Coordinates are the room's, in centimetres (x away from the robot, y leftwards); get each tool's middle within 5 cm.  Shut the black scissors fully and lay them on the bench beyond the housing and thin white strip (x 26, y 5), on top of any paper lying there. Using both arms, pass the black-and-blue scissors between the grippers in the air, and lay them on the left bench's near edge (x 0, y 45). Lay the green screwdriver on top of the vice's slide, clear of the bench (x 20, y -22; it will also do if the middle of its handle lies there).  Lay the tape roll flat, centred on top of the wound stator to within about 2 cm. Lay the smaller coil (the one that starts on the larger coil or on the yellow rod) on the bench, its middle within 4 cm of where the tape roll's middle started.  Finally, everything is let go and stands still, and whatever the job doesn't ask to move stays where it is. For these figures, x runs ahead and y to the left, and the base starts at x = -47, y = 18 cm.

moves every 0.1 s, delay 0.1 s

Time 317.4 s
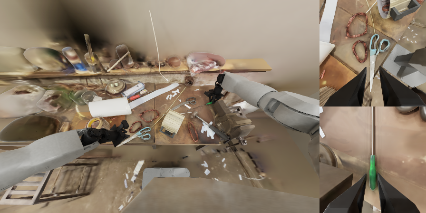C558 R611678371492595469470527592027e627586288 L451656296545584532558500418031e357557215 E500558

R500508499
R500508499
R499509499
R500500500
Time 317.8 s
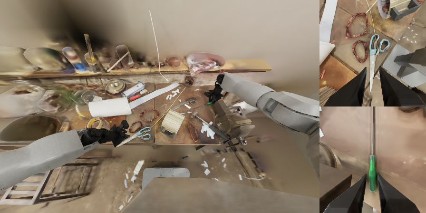C558 R611679370492595468470528591027e626586288 L451656296545584532558500418031e357557215 E500558

R500500500500500500500
hold
hold
hold
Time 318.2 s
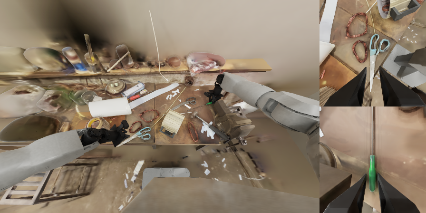C558 R611679371492595468470528591027e626586288 L451656296545584532558500418031e357557215 E500558

hold
R501502500500500500493
R501503500500500500493
R500503500500500500475
R498502499500499500480
R497502499500499500485
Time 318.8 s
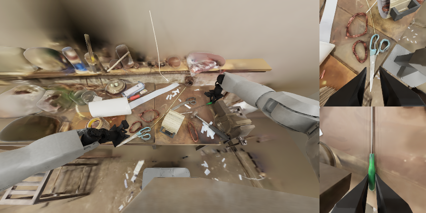C558 R612680371492595469471528591016e626586288 L451656296545584532558500418031e357557215 E500558

R498502499500500500485
R498502499500500500485
R498502499
R499501499
R498501499
R499501499
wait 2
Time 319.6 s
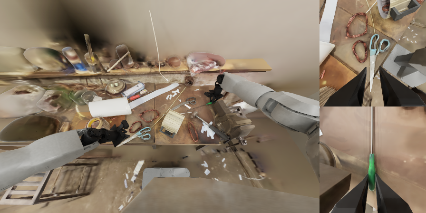C558 R612680371493595469470528591016e626586288 L451656296545584532558500418031e357557215 E500558

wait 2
R501494500
R500486501
R500479502
R501473505
R506471507
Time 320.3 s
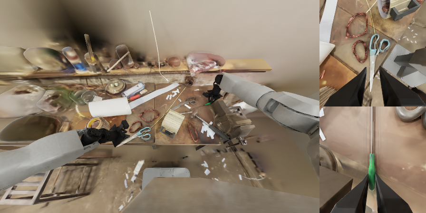C558 R608678369493594468468528590016e627586288 L451656296545584532558500418031e357557215 E500558

R506471508
R503480506
R501488505
R501492504
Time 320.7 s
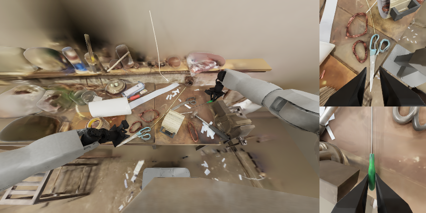C558 R610672370494595468469528591016e630583287 L451656296545584532558500418031e357557215 E500558

R501493503
R501493503
R501493503
R501494503
R501495503
R501497502
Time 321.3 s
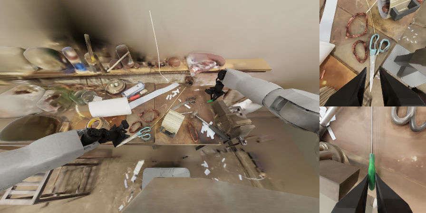C558 R610671371493595468469528591016e630582287 L451656296545584532558500418031e357557215 E500558

hold
hold
hold
R500491500501500500490
R500481501503501500490
